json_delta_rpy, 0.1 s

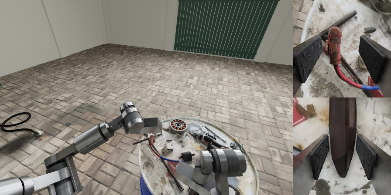R 330 -209 18, 17 -13 -98, -59 -81 1, 36. L 584 -32 85, 36 -31 -88, -18 -95 26, 47. Base. Camera 55 -2 688, 83 -1 -55, -1 -100 0

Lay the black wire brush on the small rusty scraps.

{"right": {"grip": 0.49}, "left": {"grip": 0.49}}
